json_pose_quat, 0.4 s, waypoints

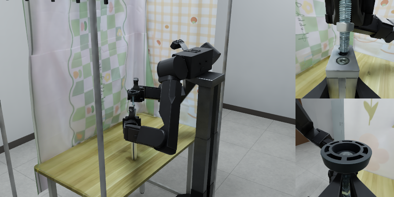R 270 180 375, -45 89 1, 89 45 0, 11. L 270 183 267, 54 -84 1, -84 -54 0, 30. Camera -742 1464 979, 54 -77 -34, -82 -58 0
{"right": {"position": [0.270, 0.180, 0.375], "rotation": [0.604, -0.370, -0.600, -0.372], "gripper": 0.011}, "left": {"position": [0.270, 0.183, 0.267], "rotation": [0.340, 0.620, -0.335, 0.623], "gripper": 0.030}}

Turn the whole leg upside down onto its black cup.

{"right": {"position": [0.271, 0.181, 0.365], "rotation": [0.605, -0.376, -0.595, -0.373], "gripper": 0.000}, "left": {"rotation": [0.340, 0.620, -0.336, 0.621], "gripper": 0.000}}
